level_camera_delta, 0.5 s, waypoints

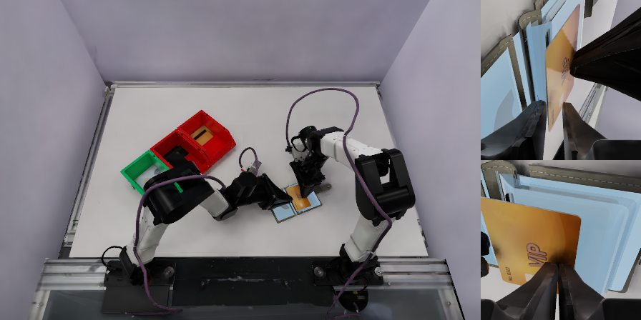R 210 916 414, -19 98 -9, 91 21 37, 0. L 154 920 397, 86 38 34, 35 -93 15, 13. Camera 948, 0 86 51, 100 0 0

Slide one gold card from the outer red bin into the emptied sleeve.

R500506500500500500500 L505504501499500501499
